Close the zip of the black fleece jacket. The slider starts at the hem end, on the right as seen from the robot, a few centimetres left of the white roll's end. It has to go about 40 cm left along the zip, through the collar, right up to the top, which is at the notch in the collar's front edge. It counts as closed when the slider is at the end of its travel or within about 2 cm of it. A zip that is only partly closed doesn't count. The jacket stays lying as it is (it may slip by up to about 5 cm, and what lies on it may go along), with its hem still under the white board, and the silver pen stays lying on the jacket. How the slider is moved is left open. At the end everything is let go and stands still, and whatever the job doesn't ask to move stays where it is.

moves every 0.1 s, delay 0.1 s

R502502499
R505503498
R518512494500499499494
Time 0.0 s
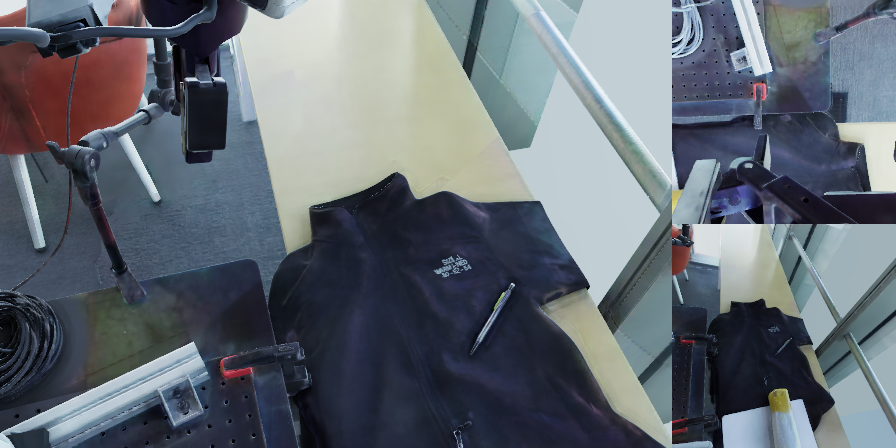C553 R466594350479598506479489597089e379513284

R530520489500499498494
R547533482499497496489
R559541476499496496494
R565547474499496496488
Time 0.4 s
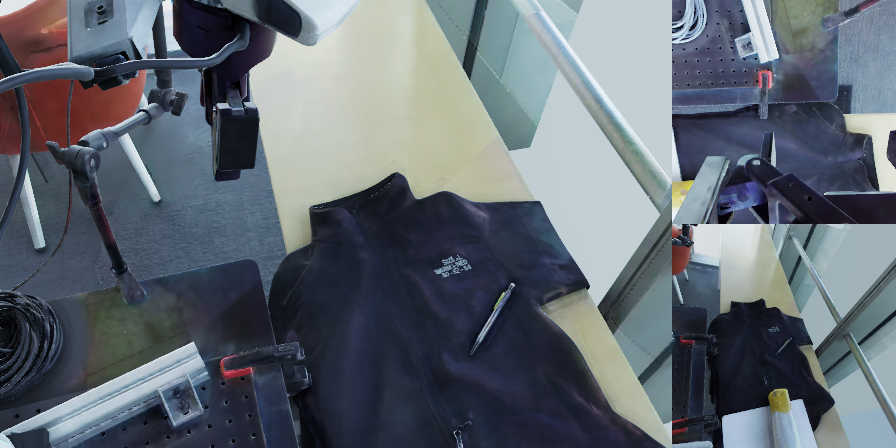C553 R476601347483598506478490597077e385512286

R567550474499496496493
R567552475499495496487
R566552476498495496493
R565552477498495496487
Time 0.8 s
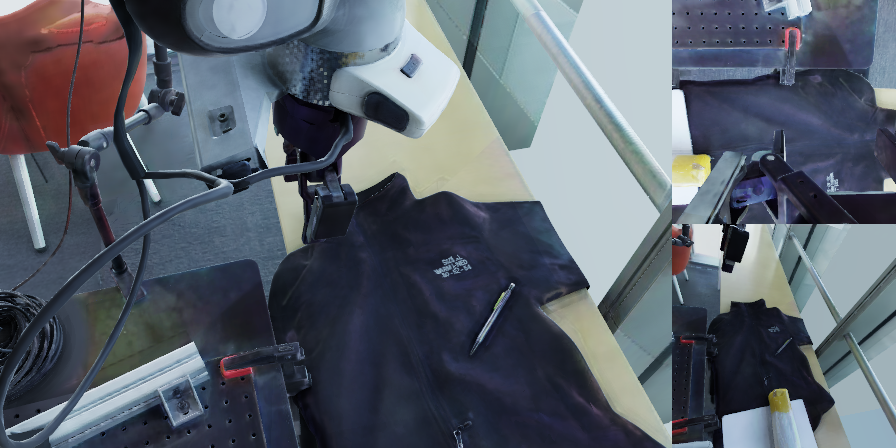C553 R494616339487599505475492596062e399509291

R566552478498495496493
R566552479499495496487
R567554479499495496493
R566557480499495496487
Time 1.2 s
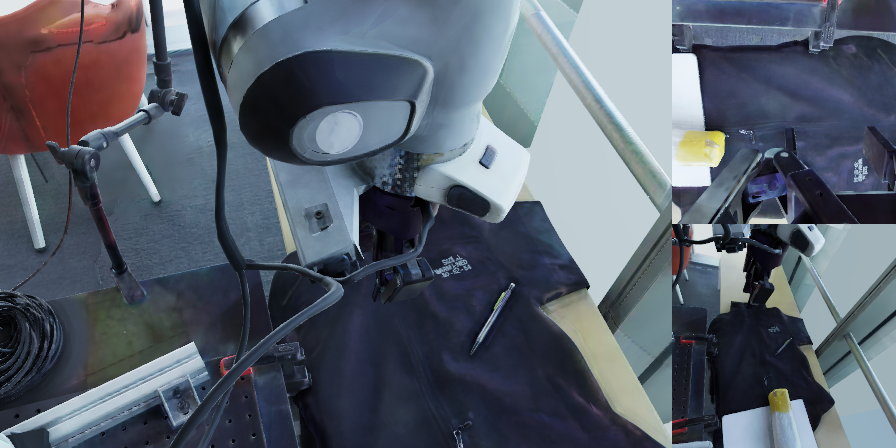C553 R511633331492600503472495596048e417510295

R565559480498495496493
R563562482498494496488
R561565483498494496493
R556568485499495496494
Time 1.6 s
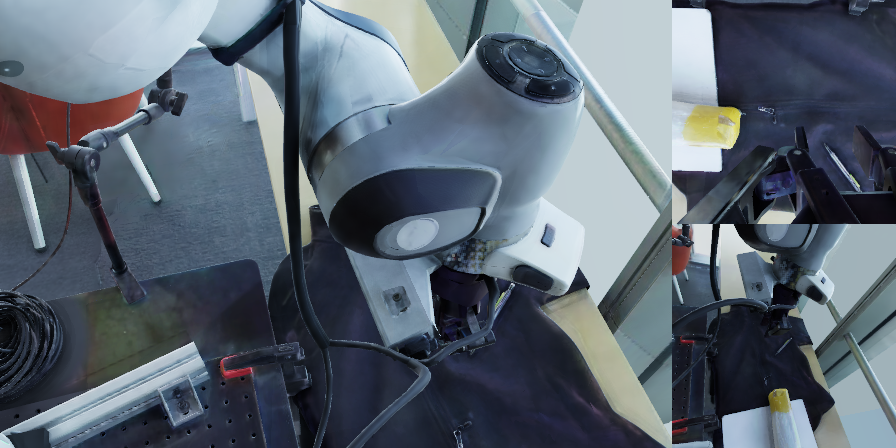C553 R526651325496600501468497595034e436515298

R551570486499495496500
R542567489499496497500
R535562491499496498500
R527549495499497498500
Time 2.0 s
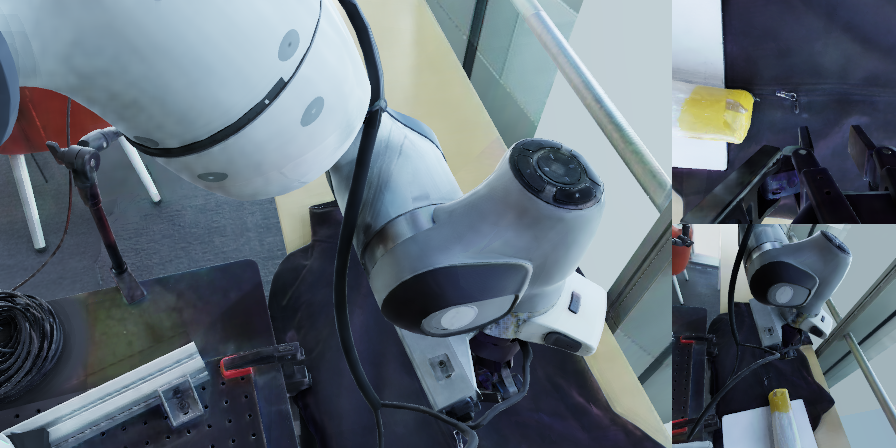C553 R536671322498600501466499594033e453525299

R521537496499497498500
R517522497499498498500
R514511497
R513503498
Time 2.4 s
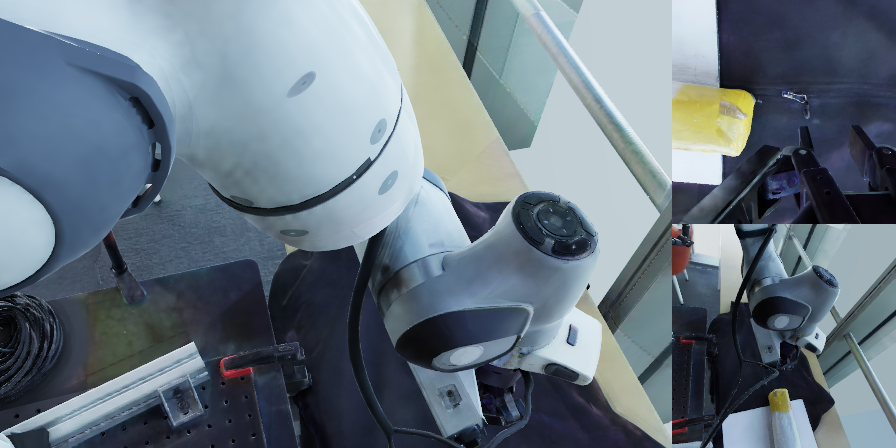C553 R538681321498600501465499594033e461531301

R512499498
R510498497
R509498497
R508499497
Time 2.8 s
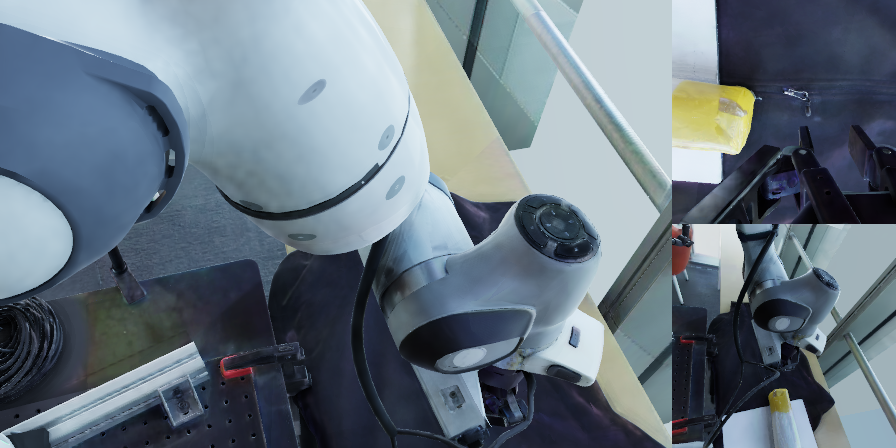C553 R539681321499600501465499594033e462532301

R507499497
R505500499
R503501500
hold
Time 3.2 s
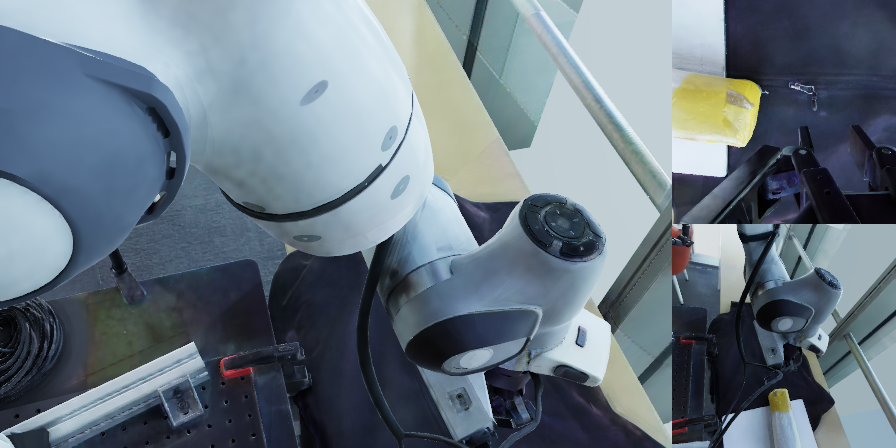C553 R541681320500600500464500593033e462532301

hold
hold
hold
hold
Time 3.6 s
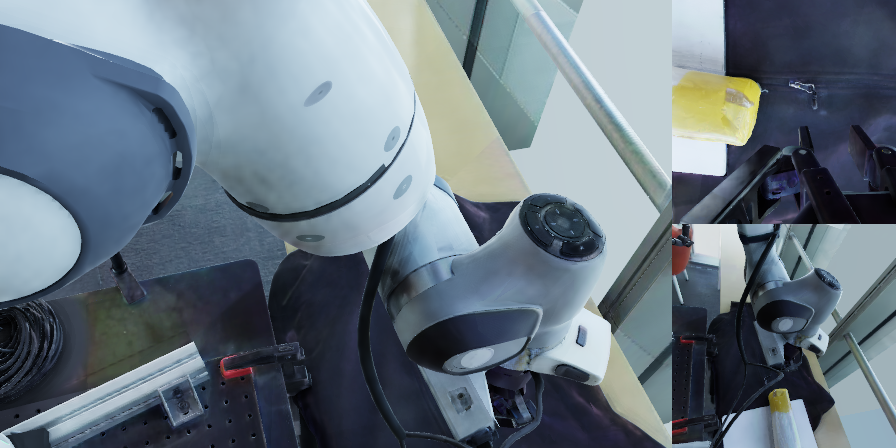C553 R541681321500600500464500593033e463533301

hold
R500503500
R500506500
R500518500
R501528501500499500500
R501537501
R502541501
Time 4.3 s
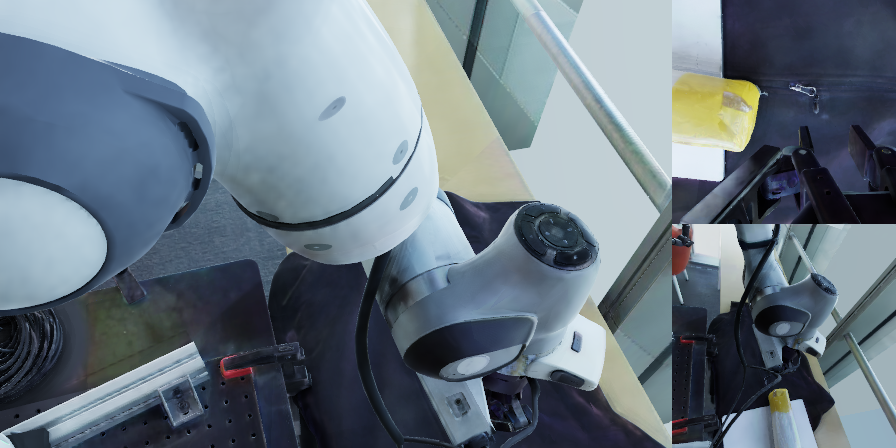C553 R541687321500600500463500593033e466536302

R503541501500499500500
R504540501
R504534501
R504529501
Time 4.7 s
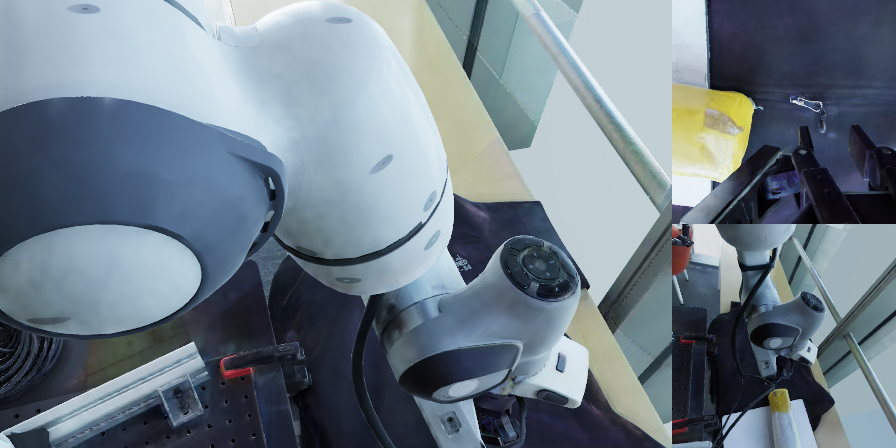C553 R540699320500600500463500593033e471543303

R504522502
R503516502
R503509501
R502505501
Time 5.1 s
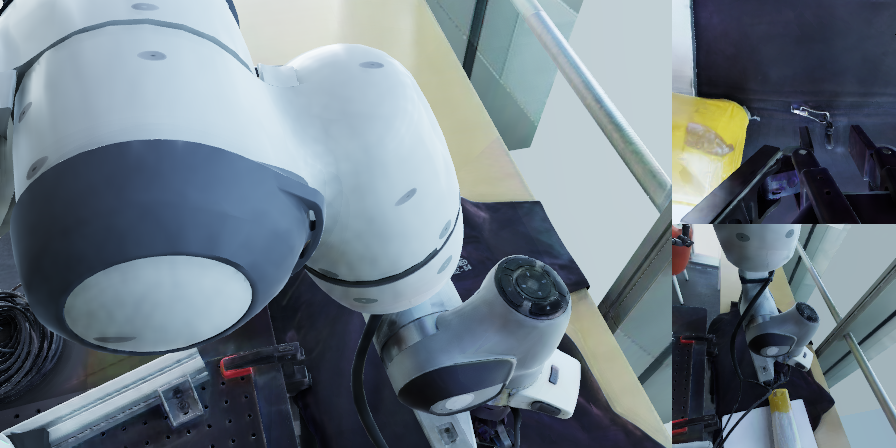C553 R541705321500600500462500593033e474548304

R502502501500500500467
R501500501500500500467
R501500501500500500469
R500500500500500500478
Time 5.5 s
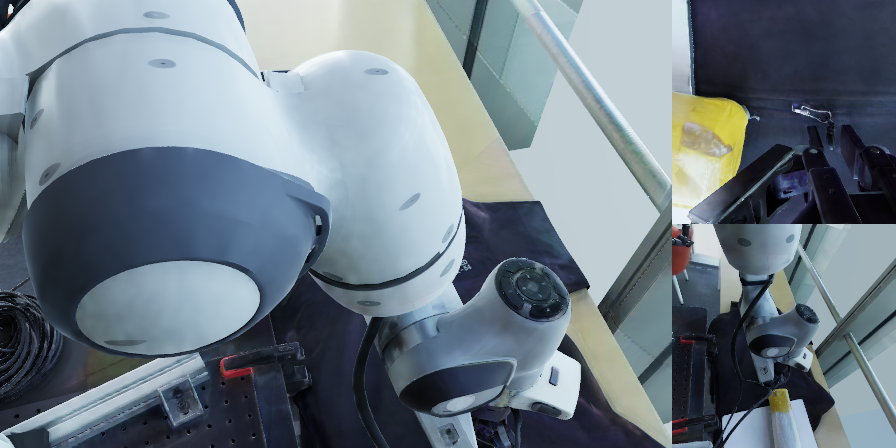C553 R541705321500600500462500593012e475548304

R500500500500500500487
R500500500500500500493
R500500500500500500494
R500500500500500500494
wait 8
R499500501
R499500502
R496500511
R493500519
R488499534
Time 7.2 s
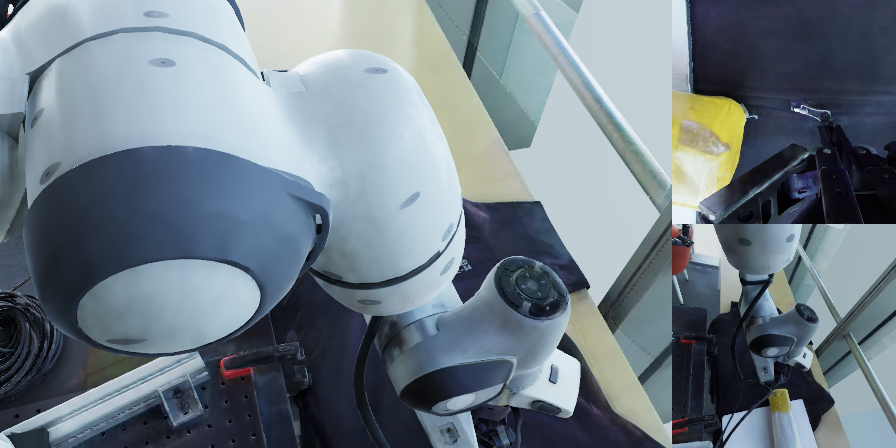C553 R541705322500600500461500592006e474548305

R484498546
R480497555
R479496559
R479495559
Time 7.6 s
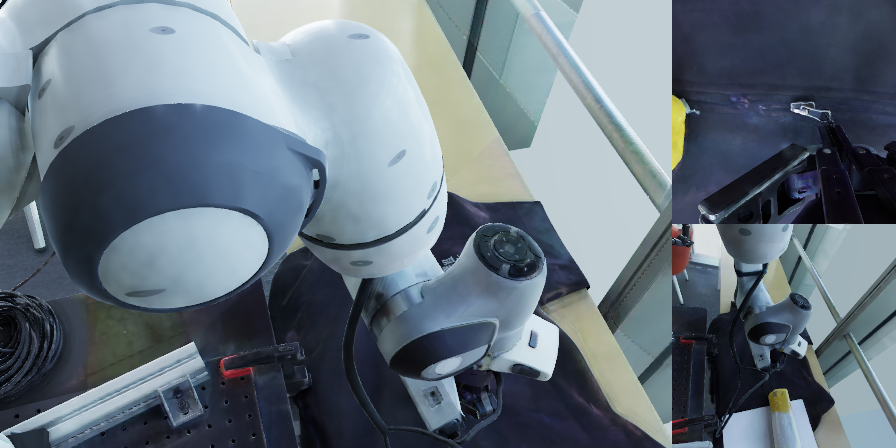C553 R537706336500600500460500592006e473549311

R479494557
R480494555
R480494554
R479495554
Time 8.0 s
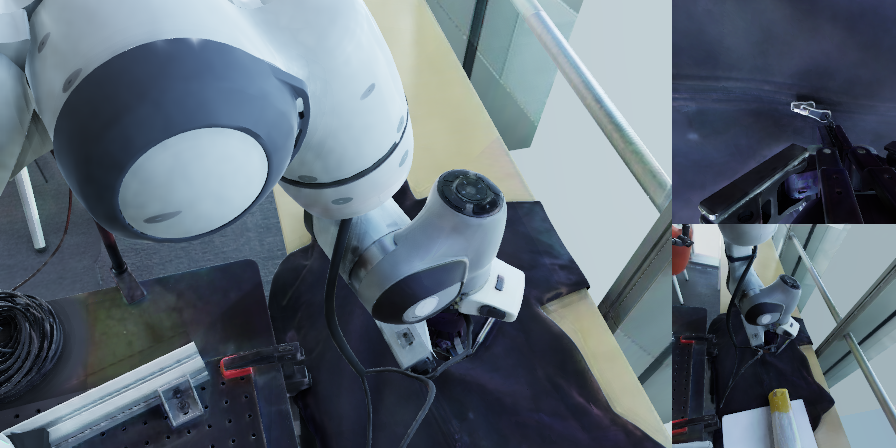C553 R531705354501600500460500592006e469549320

R479495555499503501494
R479496555499503502494
R479497556499503502494
R478498556499503502494
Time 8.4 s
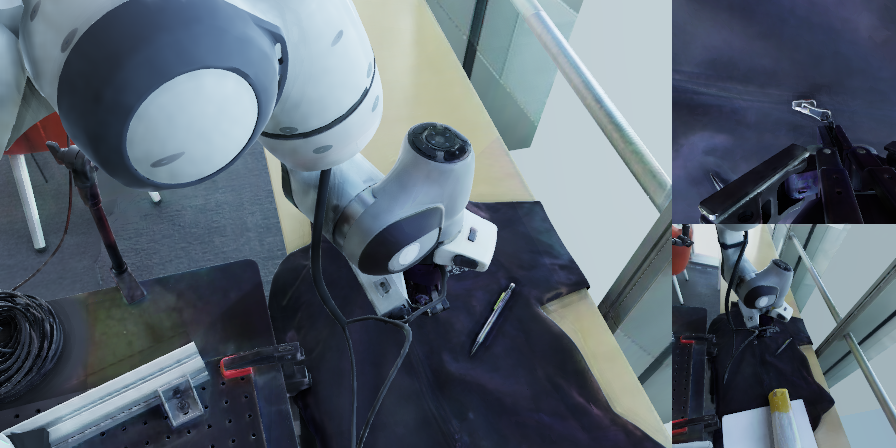C553 R526703370502600500460500591006e465549328

R478499556499503502494
R478499556499503502494
R478499556499503502494
R478499556499503502494
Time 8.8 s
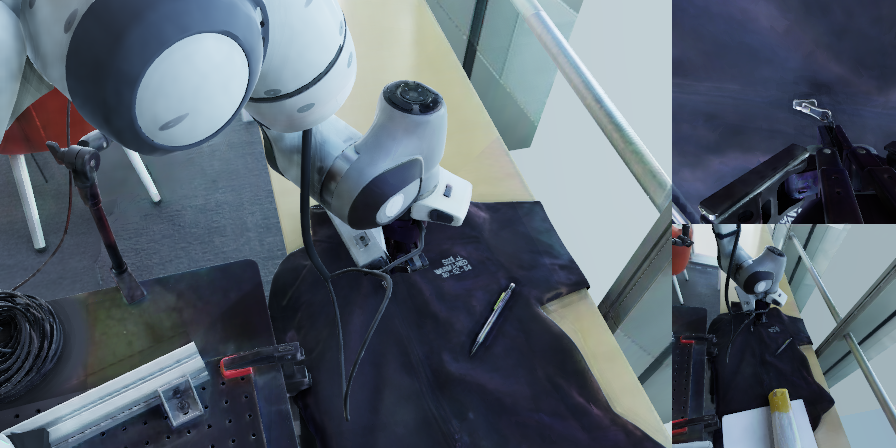C553 R521703387502600500460500591006e462552335

R477499557499503502494
R478500555499503502494
R478500553500503502494
R480500547500503502494
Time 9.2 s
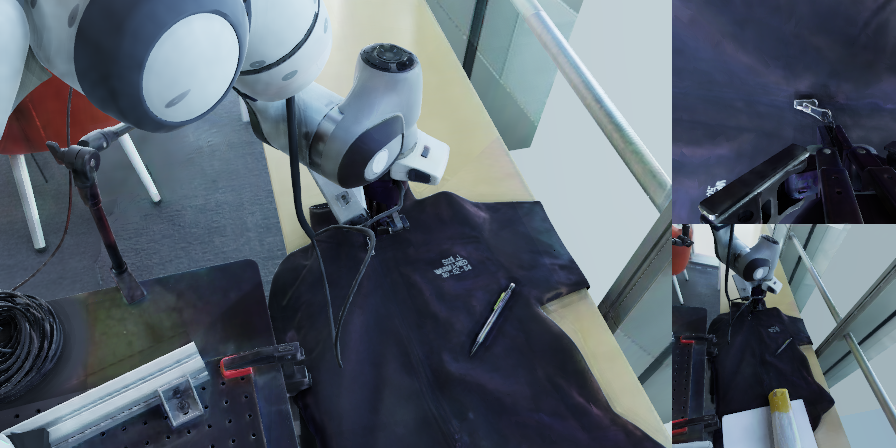C553 R515702403502600500459501591006e458555341

R482501541499503503494
R486501531499503503494
R488501524499503503494
R491501516499503503494
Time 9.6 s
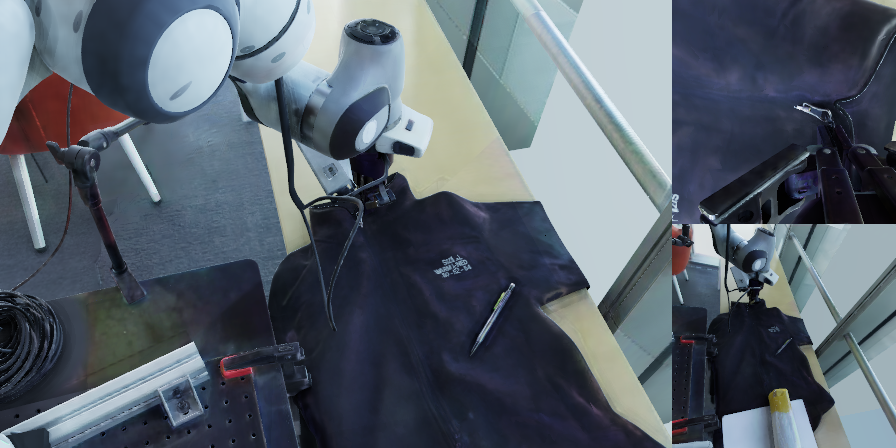C553 R512702414502600500459501591006e456558346

R493500510499503503494
R494500507499503503494
R494499505500504503494
R495499504500504503494
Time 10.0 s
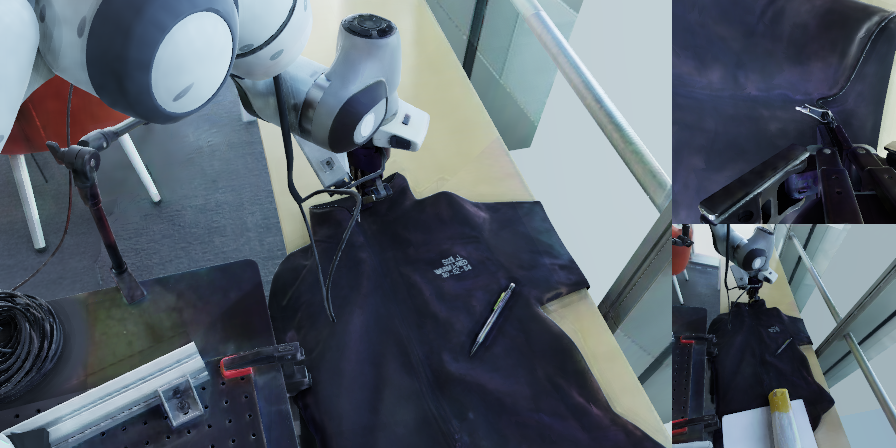C553 R512702415502600500459501591006e455559347

R495498504500504502494
R495498504500503502494
R495499503499503502494
R496499501
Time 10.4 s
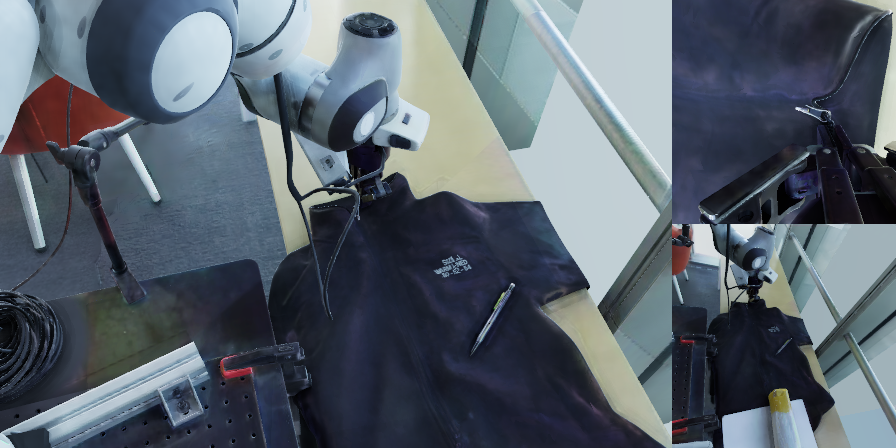C553 R511702416501600500461500592006e455560347

R496500500
R496501501
R496501501
R496501501
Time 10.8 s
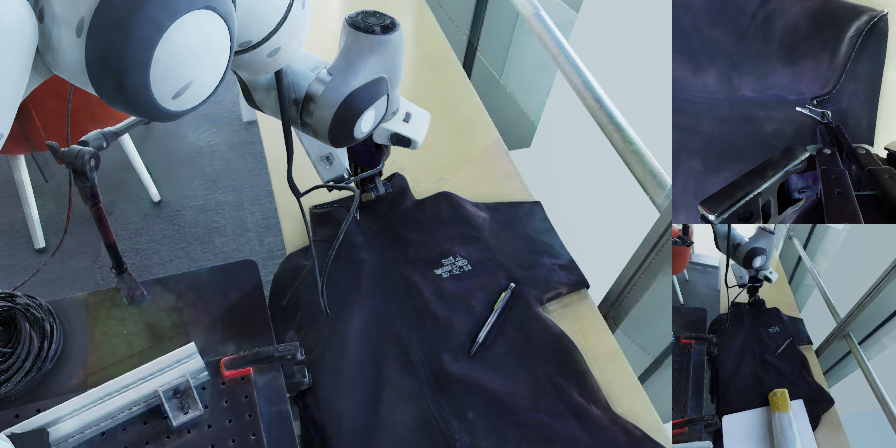C553 R511702416500600499462501592006e455560347

R497500501
R498500500
R498499500
hold
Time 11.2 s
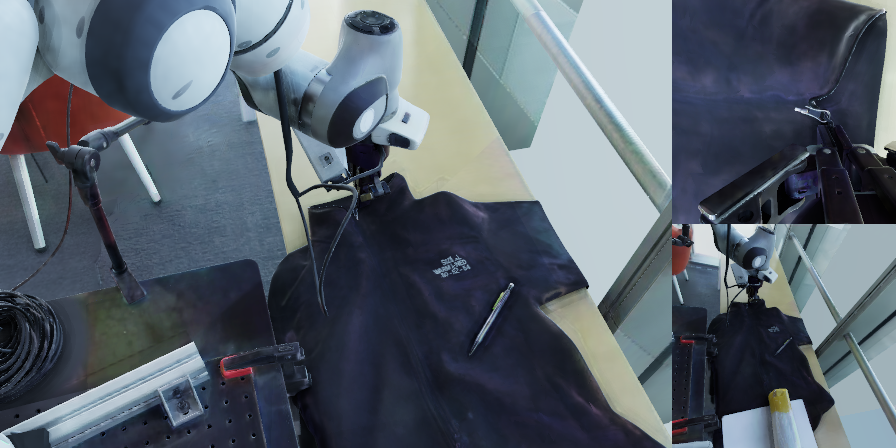C553 R511702416500600499462501593006e455560347

hold
hold
hold
hold
hold
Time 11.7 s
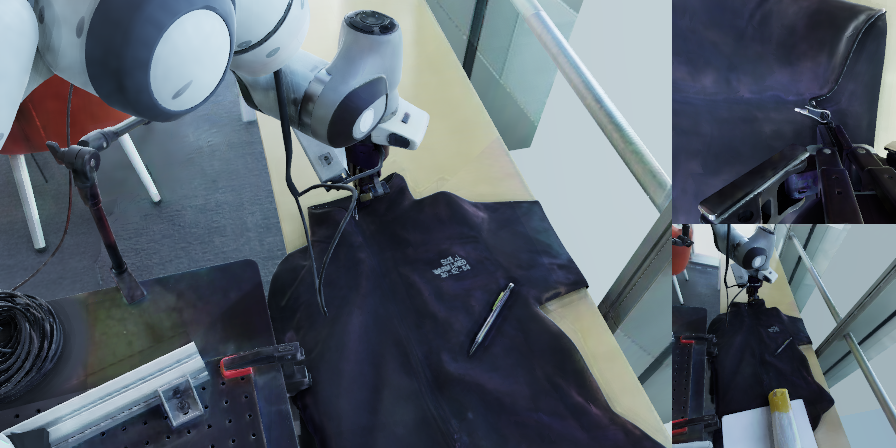C553 R511702416500600499462501593006e455560347

hold
hold
hold
hold
hold
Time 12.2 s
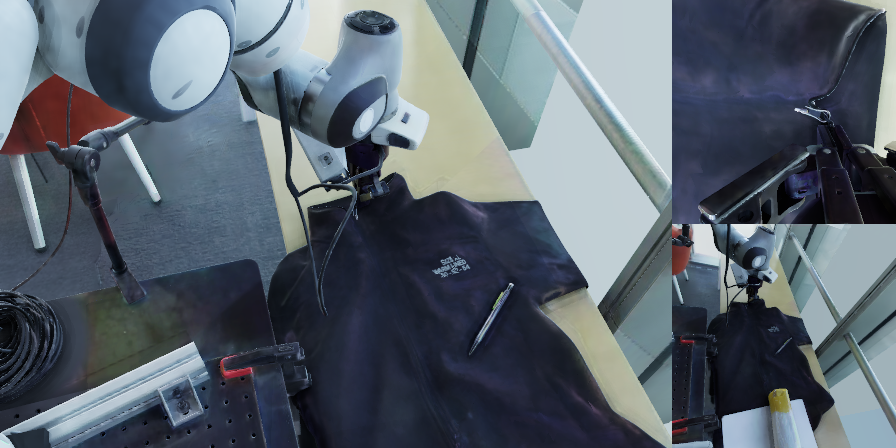C553 R511702416500600499462501593006e455560348

hold
hold
hold
hold
hold
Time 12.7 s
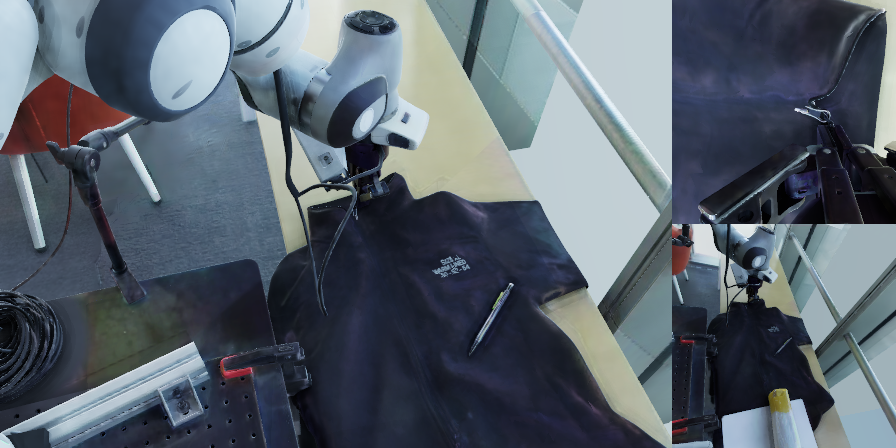C553 R511702416500600499462501593006e455560348

hold
R499499500501499500527
R499499500501499500527
R500498500501499500537
R503498497500500500528
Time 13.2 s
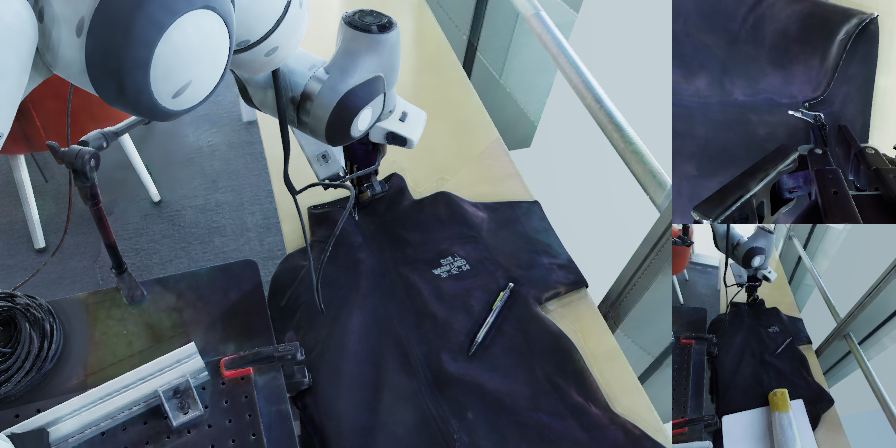C553 R509702418499600500462500593024e454560348

R506497494500500499540
R506496493500500499531
R505483493500500499540
R504470493500500499534
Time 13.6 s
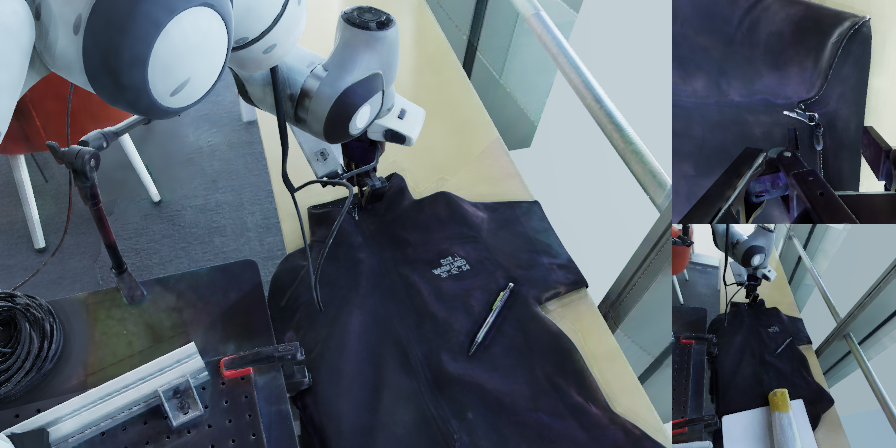C553 R509700418499600500462500593059e454558347

R501456492499500499530
R498448489499500500522
R492444486498500500513
R487444483498500500505
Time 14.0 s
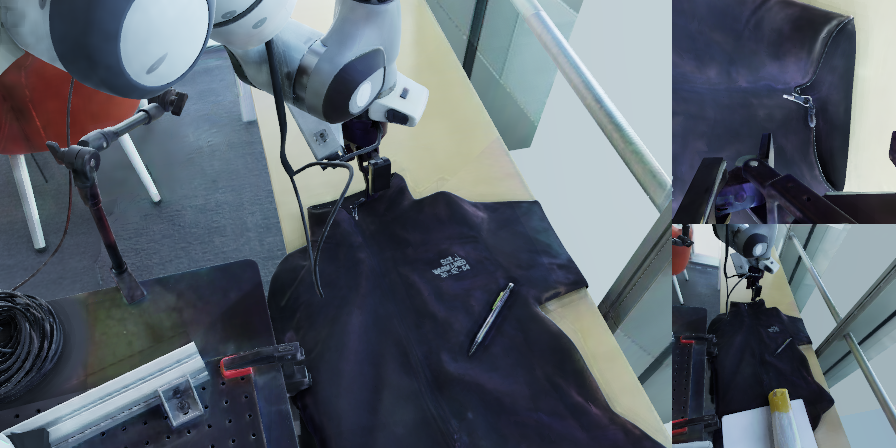C553 R509687418500600501462499593089e451550344

R484452482
R483460482
R486474485
R490484488
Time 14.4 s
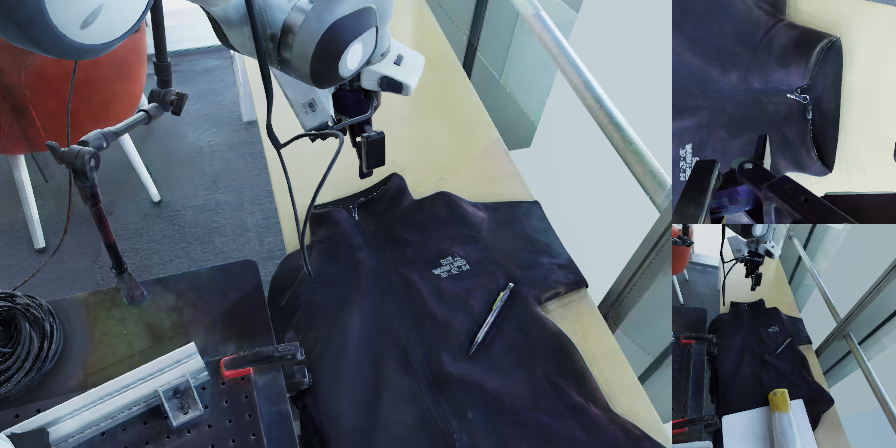C553 R505673415500600501462500592089e447540339

R495494491
R499499494
R501501496
R502501497
